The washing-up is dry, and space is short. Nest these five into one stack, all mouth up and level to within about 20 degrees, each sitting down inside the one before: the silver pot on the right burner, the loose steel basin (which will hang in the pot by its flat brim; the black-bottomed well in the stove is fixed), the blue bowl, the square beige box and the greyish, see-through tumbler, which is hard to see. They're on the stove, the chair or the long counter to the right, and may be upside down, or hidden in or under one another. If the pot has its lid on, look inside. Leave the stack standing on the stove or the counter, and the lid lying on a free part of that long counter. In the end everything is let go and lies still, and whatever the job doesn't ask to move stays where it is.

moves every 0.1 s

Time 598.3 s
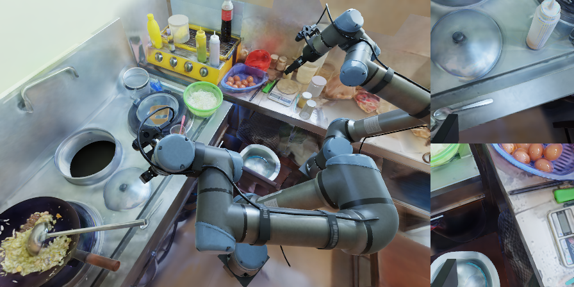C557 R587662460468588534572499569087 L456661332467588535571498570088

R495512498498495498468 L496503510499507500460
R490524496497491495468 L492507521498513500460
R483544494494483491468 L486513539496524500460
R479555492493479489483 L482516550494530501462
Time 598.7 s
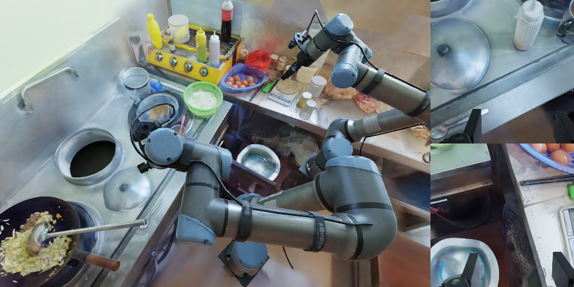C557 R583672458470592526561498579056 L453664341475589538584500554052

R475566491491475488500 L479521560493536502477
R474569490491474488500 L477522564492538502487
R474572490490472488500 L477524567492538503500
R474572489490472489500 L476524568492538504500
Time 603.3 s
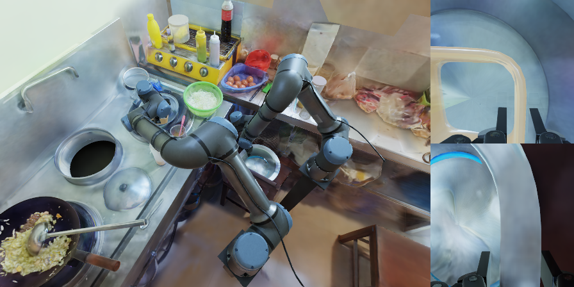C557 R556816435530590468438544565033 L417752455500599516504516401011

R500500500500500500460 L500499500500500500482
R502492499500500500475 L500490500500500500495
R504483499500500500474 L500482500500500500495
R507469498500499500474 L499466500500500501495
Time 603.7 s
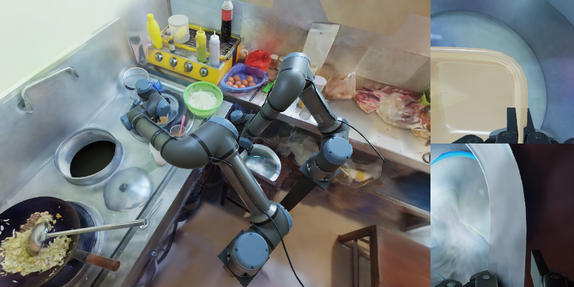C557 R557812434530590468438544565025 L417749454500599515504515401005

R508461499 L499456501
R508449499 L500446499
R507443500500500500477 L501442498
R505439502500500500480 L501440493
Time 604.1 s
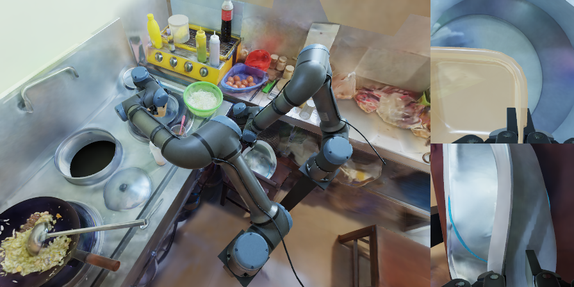C557 R560794434531590469437544565017 L417731454500599515504515401005

R503439503500500500484 L500440491
R501439504500500500484 L501443488
R499438505500500501484 L501444487
R499441505 L502450487
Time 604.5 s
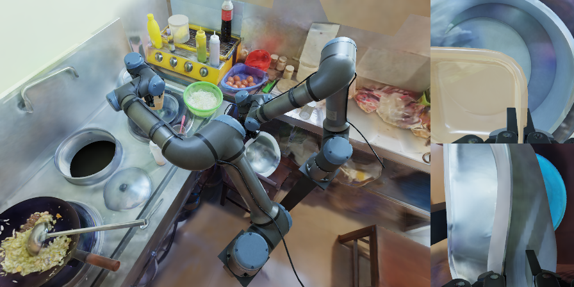C557 R561772435531590469438544565017 L418711449499599515504515401005

R499445504 L502454489
R499452503 L502462492
R499456503 L501466492
R500464503 L500480496
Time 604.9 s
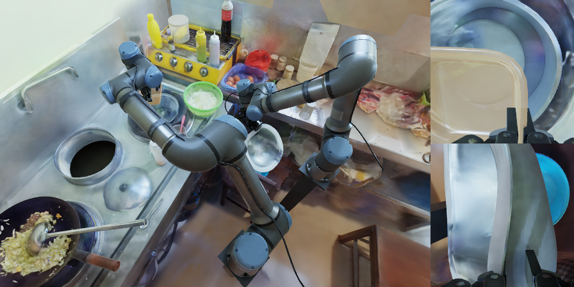C557 R560754436530590469437544564017 L418698446499599515504515401005

R500468503 L500489498
R500482502 L500497500
R499491501 L501498500
L501498500
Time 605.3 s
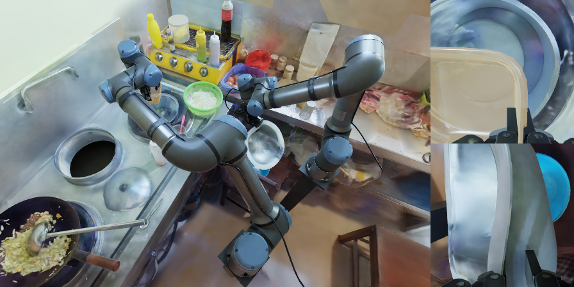C557 R560748436530590469437544565017 L418697446499599515504515401005

L500497500
L500498500
L500498500
hold
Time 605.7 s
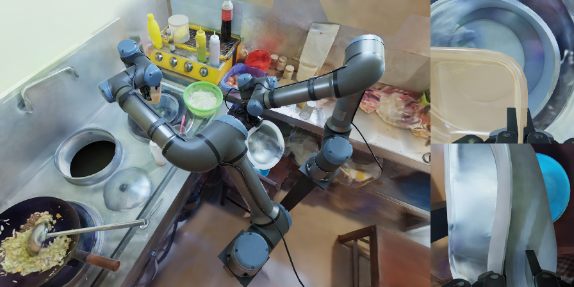C557 R560748436530590469437544564017 L418697446499599515504515401005

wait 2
R500487502 L497497489499499499495
R501475503 L495494477499497498495
R498453509500507500490 L490489455498494497495
R495441513501513500490 L488486442497492496495
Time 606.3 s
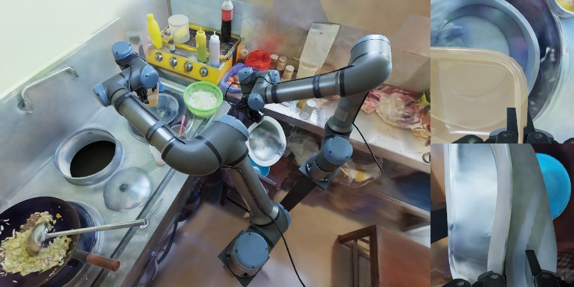C557 R560737438529590467440544567017 L416694435501599514509514401005

R487435520501524501490 L485483428497490496495
R483439522501530502490 L485483425497490496495
R478446524499535502490 L485482422497489497495
R476449522499535502490 L485482422497489497495
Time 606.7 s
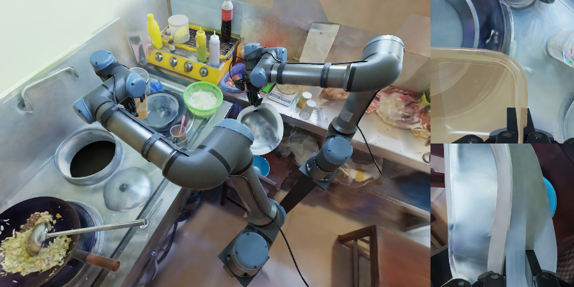C557 R553714446513591459469542585017 L410687408504599510522509403005

R472454520497535502490 L486483421498489498495
R470457518496535502490 L486484421499489498495
R466459516494534503490 L486484422499489499495
R464461514494534503490 L486484422499488499495
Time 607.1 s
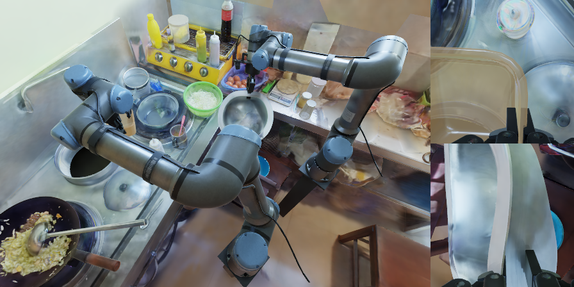C557 R542698453490588454507547588017 L405681379505599510536507407005

R460462511492533503490 L487484421499488499495
R458463510491533504490 L487484421499488499495
R454466509490532505490 L487484421499489500495
R451468509490533506490 L487484421499488500495
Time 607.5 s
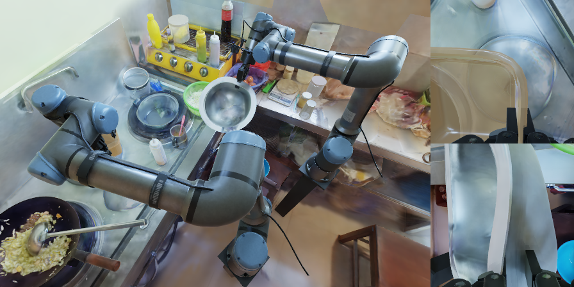C557 R529686456469583453535556575016 L401675353504599509549506413005

R449472508491530506490 L488485421500488501495
R449476507492528507490 L488486421500488501495
R447484504493525507490 L489486421500488502495
R446489504493525507490 L489485421500488502495
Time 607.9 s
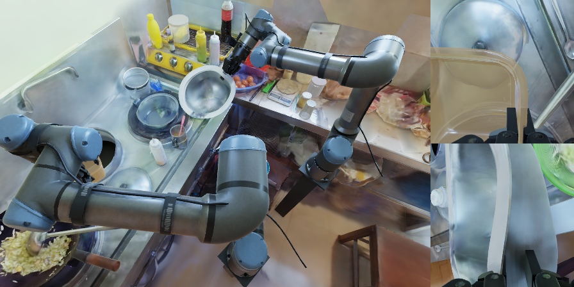C557 R507675459443573462555568549016 L396669320500600510563507423005

R443498503494525506490 L489485421500487502495
R441504503495525506490 L489486421500488502495
R436514501496526506490 L489486421500487503495
R433520500496527506490 L490486420500488504495
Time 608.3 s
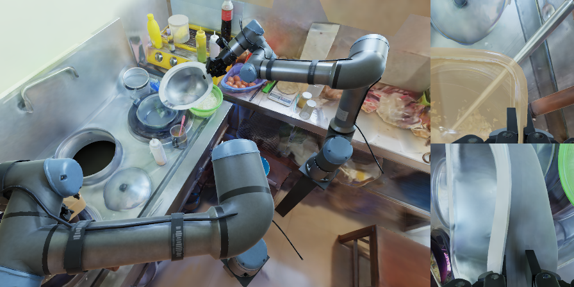C557 R485677460427566480561575525016 L392663291495599509574510434005

R431531498497529507490 L490486424500488504495
R430537498497529507490 L491487428500489504495
R433546496497528508490 L492489439500490503495
R435550496497526508490 L493492447501492503495
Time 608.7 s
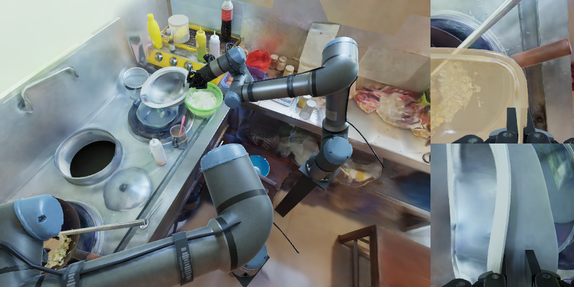C557 R460690460419558506558581500016 L389658266489599508582514445005

R445553496499521507490 L494494461501494502495
R452556497499517505490 L496497469500495502495
R467551499500509503490 L497499484
R475548499499504501490 L499501493
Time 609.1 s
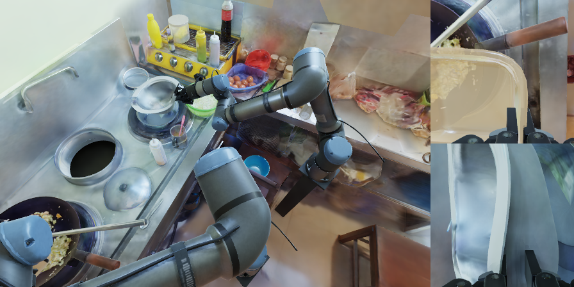C557 R444709459418553521552585489016 L388656256486599508585516449005

R485536501
R487529500 L500502500
R493515500 L500502500
R497508499 L500502500
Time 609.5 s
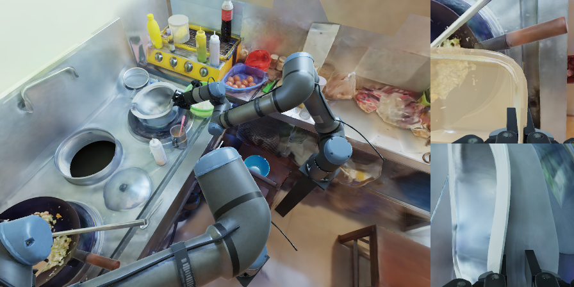C557 R440719459418554521552584488016 L388656256486599508585516449005

hold
hold
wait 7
R500508501501500502490
R500516502501500503490
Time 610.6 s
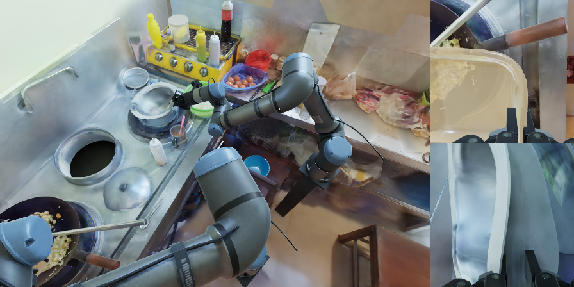C557 R440720459417552521551585489016 L388657256486599508585516449004

R500524501
R500524501501500501490
R500524501
R500522501
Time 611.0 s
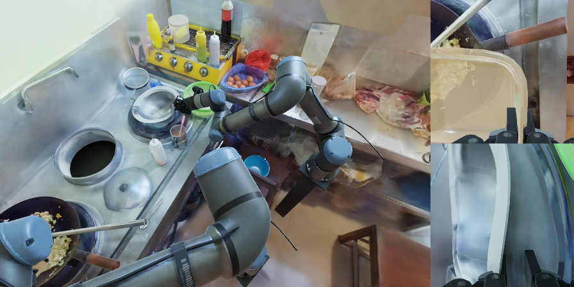C557 R440729459417551522550586490016 L388657256486599508585516449004

R500516500
R500511500
R500506500
R500506500
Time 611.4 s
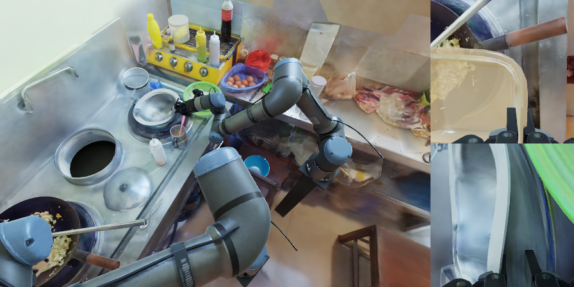C557 R440733459417551522550586490016 L388657256486599508585516449004

R500503500
hold
hold
hold
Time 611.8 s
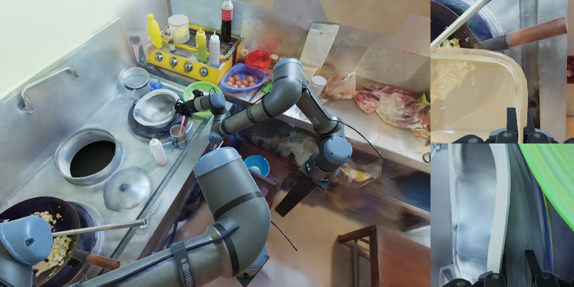C557 R440734459417551522550586490016 L388657256486599508585516449004

R499498500500500500519
R498496500500500500519
R498495501500500500519
R497494501500500501511
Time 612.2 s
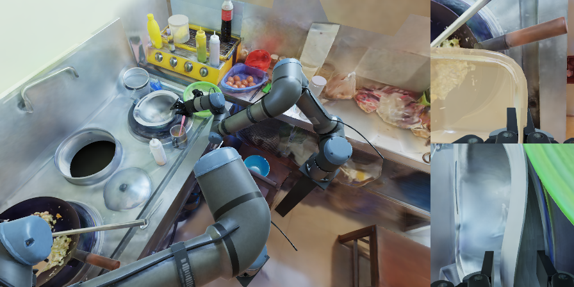C557 R439733459417551522550586490035 L388657256486599508585516449004

R504493499
R511493497
R517493496
R516491496
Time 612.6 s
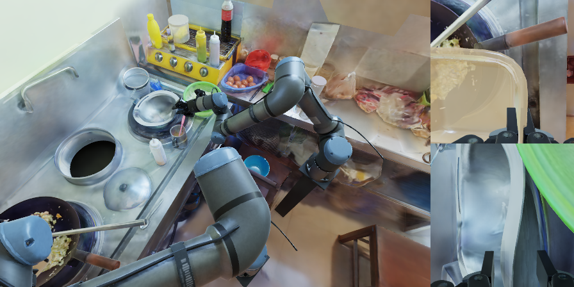C557 R443732458416550522549586490035 L388657256486599508585516449004

R515488496
R514487496
R514479496
R515472496
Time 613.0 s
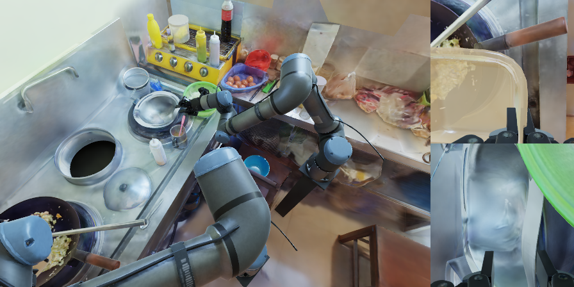C557 R449726457416550522549587490035 L388657256486599508585516449004

R523459494498501497500
R531452492497501495500
R551471488493502488500
R565498485491503483500
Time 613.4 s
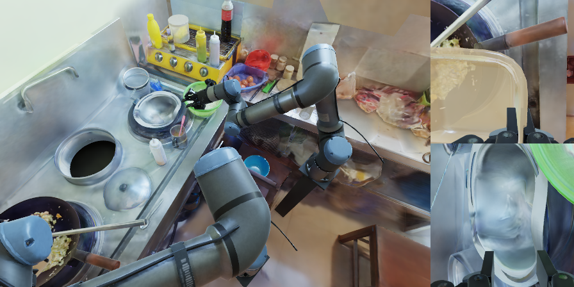C557 R462714453422559520557581484035 L388657256486599508585516449004

R573523483489504479500
R570530484489504480500
R567538484489504480500
R565540485489505480500
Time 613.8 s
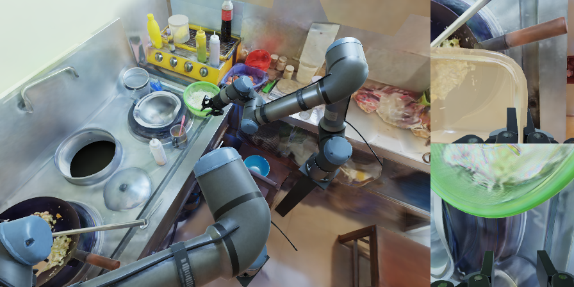C557 R488726447441580514575560471035 L388657256486599508585516449004

R563543486490505480500
R562545486490505480500
R561549487490505480500
R559551487490506480500
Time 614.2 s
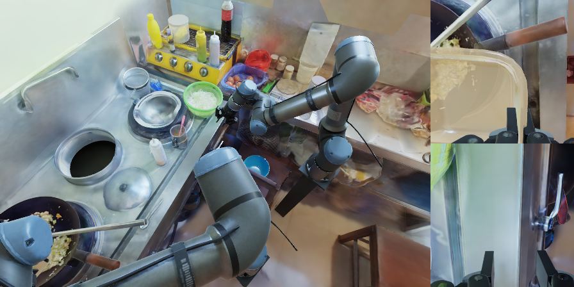C557 R511743442465593506585535460035 L388657256486599508585516449004

R556555489491506479500
R553558490491506478500
R548562491491506478500
R545564492491506478500
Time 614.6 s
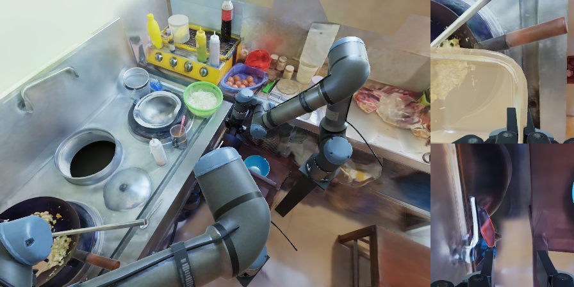C557 R529765439491600496587506451035 L388657256486599508585516449004

R541568493491506479500
R538568495491506479500
R533566495493506482500
R529563495494505484500
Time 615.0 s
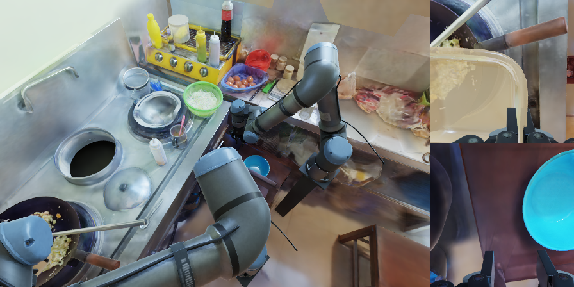C557 R543789436516598486581479446035 L388657256486599508585516449004

R523555494496504489500
R518548495497503492500
R512537495498502496500
R509530496
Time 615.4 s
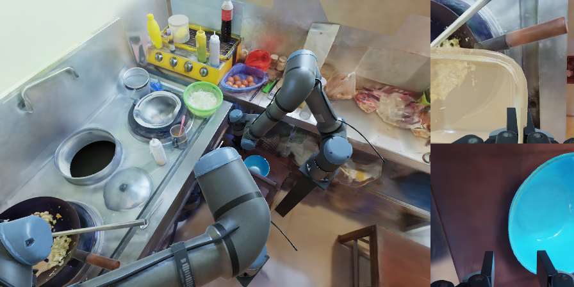C557 R549806434524595482577470444035 L388657256486599508585516449004

R504515498
R503506499
hold
hold
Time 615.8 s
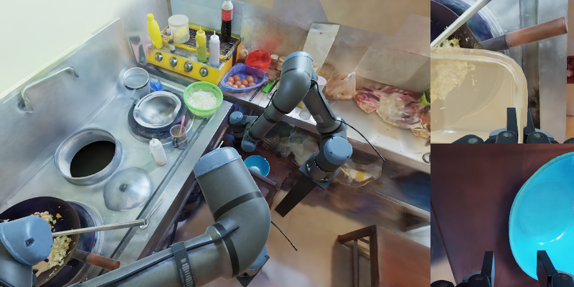C557 R550809434524595482577470444035 L388657256486599508585516449004

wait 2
R503512498
R506523496
R510535494
R511538493
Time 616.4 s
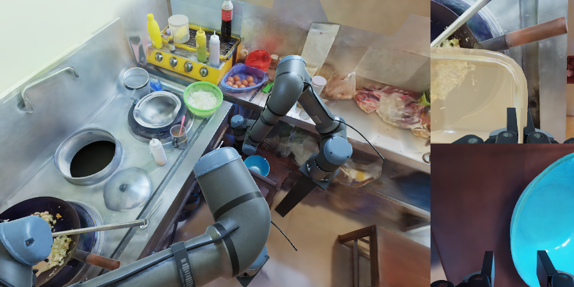C557 R552818433524595482577470444035 L388657256486599508585516449004

R511540493
R510539492
R508531494
R506525495
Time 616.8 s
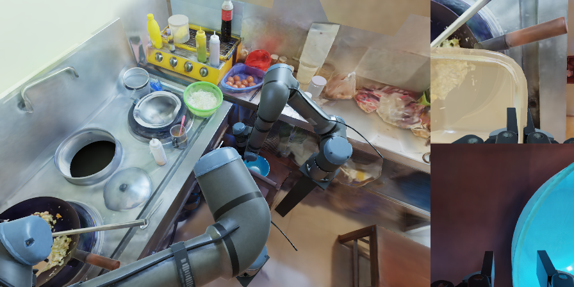C557 R556830430524595481577469444035 L388657256486599508585516449004

R503513498
R501506498
hold
hold
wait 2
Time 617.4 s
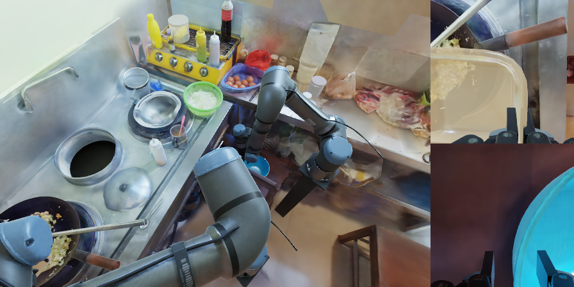C557 R556833430524595481577469444035 L388657256486599508585516449004

R500500500500500499466
R500499500500500499466
R500499500500500500466
R499499501500500500481
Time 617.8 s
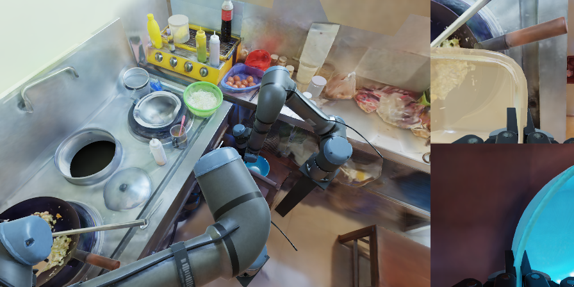C557 R556833430525595481577469444004 L388657256486599508585516449004

R499488501
R499477501
R498456501500498501500
R497444501499497501497
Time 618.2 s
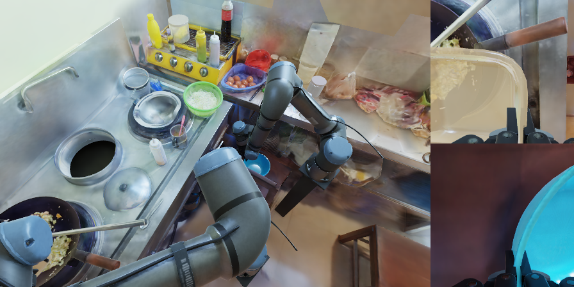C557 R556822430525595481577469445004 L388657256486599508585516449004

R489430502499490502497
R483427502498486502497
R475426501499479501497
R471427500499477501497
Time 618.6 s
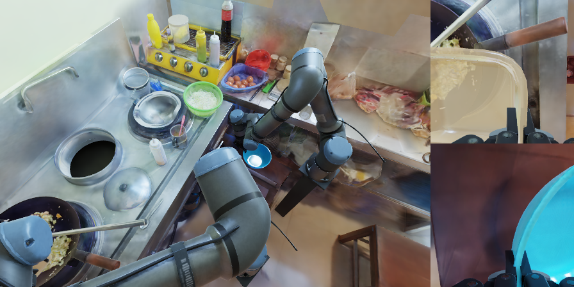C557 R549796430527595485587469462004 L388657256486599508585516449004

R467429499500474500497
R466429499501474500497
R464430498502472500497
R463430498502472500497
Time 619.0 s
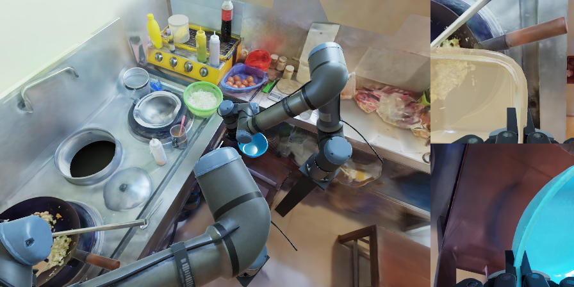C557 R537770430531595496595469493004 L388657256486599508585516449004

R462432498502471500497
R461432498503471499497
R460433498503470499497
R458433499503471499497
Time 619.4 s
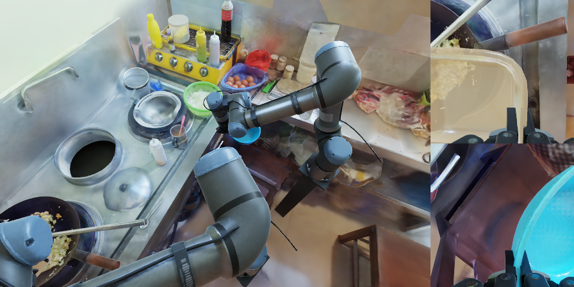C557 R522745429530595511591468527004 L388657256486599508585516449004

R456435500502470499497
R454436501502469499497
R450440504502467499497
R448443507502467499497
